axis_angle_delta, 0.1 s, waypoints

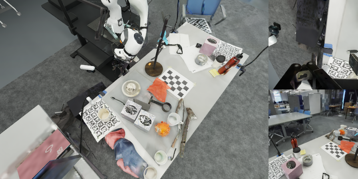R 423 -441 188, -31 -37 -88, 95 -5 -31, 63. Camera 896 -793 1028, -29 35 -89, 76 64 0

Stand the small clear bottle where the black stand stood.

position: 1.1 -12.2 -3.0; rotation: -0.78 -0.11 -0.62 23.4; gripper: 6.2
